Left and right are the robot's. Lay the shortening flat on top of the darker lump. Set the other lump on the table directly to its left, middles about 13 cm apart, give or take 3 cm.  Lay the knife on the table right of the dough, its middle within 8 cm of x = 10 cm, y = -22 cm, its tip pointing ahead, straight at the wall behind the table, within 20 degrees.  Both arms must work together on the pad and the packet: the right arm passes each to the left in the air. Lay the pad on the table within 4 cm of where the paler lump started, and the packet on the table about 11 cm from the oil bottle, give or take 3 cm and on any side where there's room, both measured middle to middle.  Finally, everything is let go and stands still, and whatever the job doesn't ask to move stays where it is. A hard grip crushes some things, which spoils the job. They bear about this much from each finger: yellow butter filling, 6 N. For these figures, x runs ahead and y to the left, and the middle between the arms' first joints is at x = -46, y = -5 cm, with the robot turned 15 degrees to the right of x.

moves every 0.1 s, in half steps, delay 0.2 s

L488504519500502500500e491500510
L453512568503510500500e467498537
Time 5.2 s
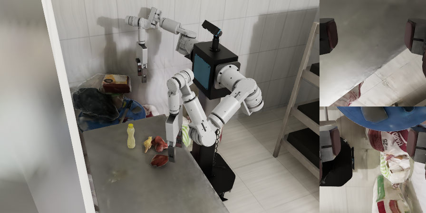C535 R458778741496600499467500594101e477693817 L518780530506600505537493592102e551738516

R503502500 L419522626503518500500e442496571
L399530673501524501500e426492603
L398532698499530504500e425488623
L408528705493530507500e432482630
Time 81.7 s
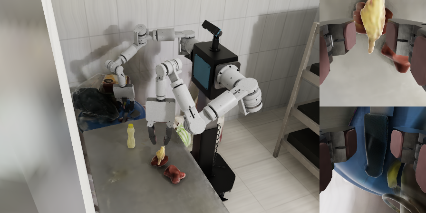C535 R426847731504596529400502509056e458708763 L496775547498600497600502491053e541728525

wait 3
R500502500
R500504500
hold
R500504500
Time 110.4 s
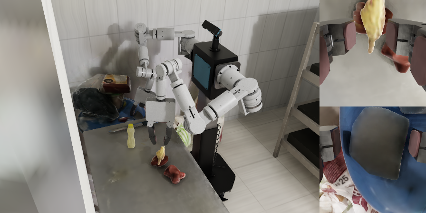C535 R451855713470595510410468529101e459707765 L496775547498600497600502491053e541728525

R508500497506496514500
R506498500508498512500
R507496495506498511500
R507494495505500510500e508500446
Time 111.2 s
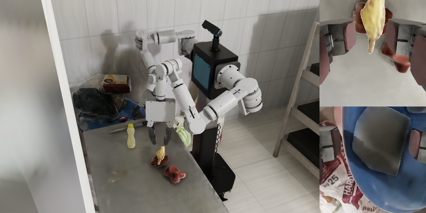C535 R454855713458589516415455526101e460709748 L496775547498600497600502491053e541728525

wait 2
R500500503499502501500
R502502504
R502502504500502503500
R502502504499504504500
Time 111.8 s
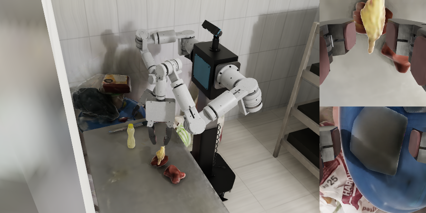C535 R453854713457589516415454527101e460709748 L496775547498600497600502491053e541728525

R502502504
R502502504e502492491
R502502504499502501500e502490489
R499502504
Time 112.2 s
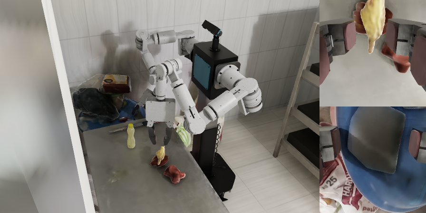C535 R454855715456588517417452528101e460710747 L496775547498600497600502491053e541728525

R500502503499502501500
R500504503
R500504503
R499502501
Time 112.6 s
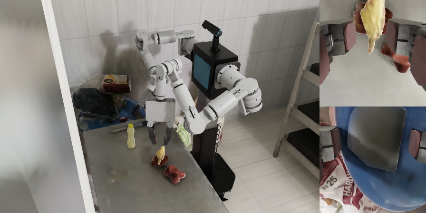C535 R453855715455587517418452530101e460709746 L496775547498600497600502491053e541728525

R499504501
R499504501e502494489
R499504501e502492489
R497502500
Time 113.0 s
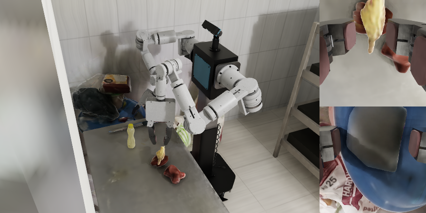C535 R454856716455588517417452530101e460709746 L496775547498600497600502491053e541728525

R497504500
R500500500
R500500500
hold
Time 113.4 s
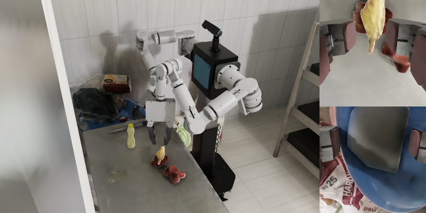C535 R453857716455588517417452529101e461709745 L496775547498600497600502491053e541728525

R503500500
R503498500
hold
hold
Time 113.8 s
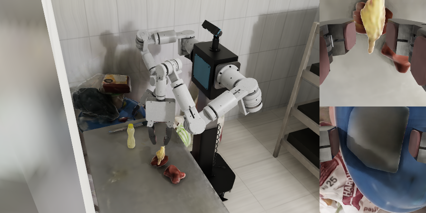C535 R453857716455588517418452530101e461709745 L496775547498600497600502491053e541728525

hold
hold
R500502500
R500504500
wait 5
R503500500
R504502498
R504502498
hold
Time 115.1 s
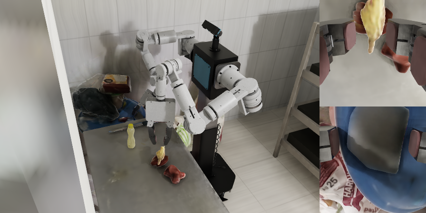C535 R453857715455588516418452530101e461709744 L496775547498600497600502491053e541728525

R501502499
R501504499500500503500
Re506498478
R503504500501500501500e506498478
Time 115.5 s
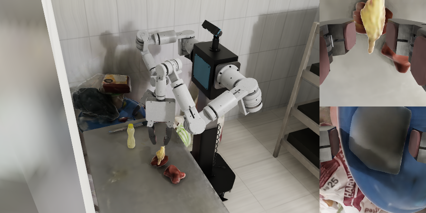C535 R454857715454587516418451530101e461709743 L496775547498600497600502491053e541728525

R500504500502500504500
hold
hold
hold
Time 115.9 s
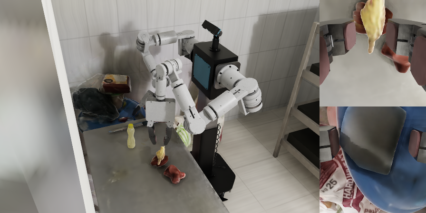C535 R454858715452586517419450530101e462710740 L496775547498600497600502491053e541728525

hold
R500500500500500500494
R500500500500500500494
R500500500501500501496
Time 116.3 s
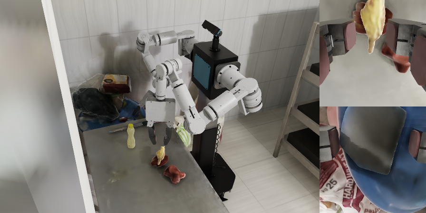C535 R454858715453586517419450530094e462710739 L496775547498600497600502491053e541728525

R500500500501500501493
R501502499
R503502500500500503495
R503502500502500504490e506500478
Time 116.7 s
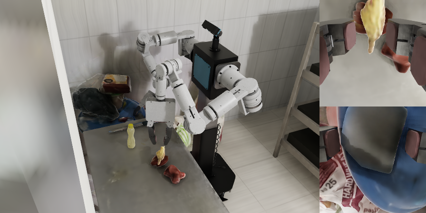C535 R454858715452586517419449530089e462710738 L496775547498600497600502491053e541728525

R504502498e507498480
R503500497501498501496
R503500497500500500495
R501502499500500500508
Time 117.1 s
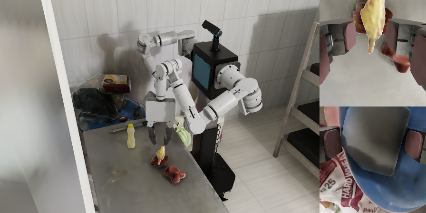C535 R455858715450585518420447529072e463711736 L496775547498600497600502491053e541728525

R500500500500500500508
R501500499500500500507
R501500499501500501506
R500500500500500500506
R500500500500500500506
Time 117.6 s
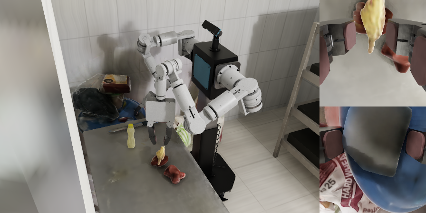C535 R455858715450585518420447529071e463711735 L496775547498600497600502491053e541728525

R500500500500500500507
R501502499500500500507
R500500500500500500506
R500496500500500500506
R500496503500500500507
R500496500500500500508
R500494500500500500508
R499490499500500500507
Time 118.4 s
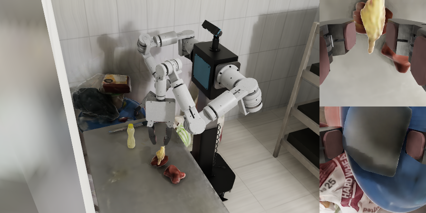C535 R455858715450585518420447529071e463711735 L496775547498600497600502491053e541728525

R499490499500500500505
R496486499500500500505
R493480502500500500507
R494488500499500501507
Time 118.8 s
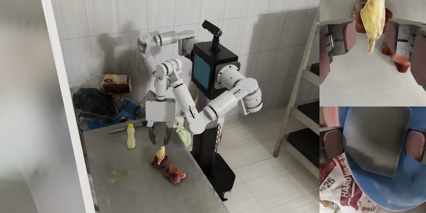C535 R454856715450585519420447529071e463709735 L496775547498600497600502491053e541728525

R497498500500500500507
R500500500500500500507
R499500499500500500506
R501500499500500500506
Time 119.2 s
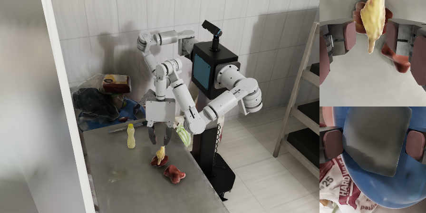C535 R454854716450585519420447529071e463707736 L496775547498600497600502491053e541728525

R500500500500500500505
R500500500500498500505
R500500500500500500507
R500500500500500500507
R500500500500500500505
R500500500500500500505
R499486499500500500507
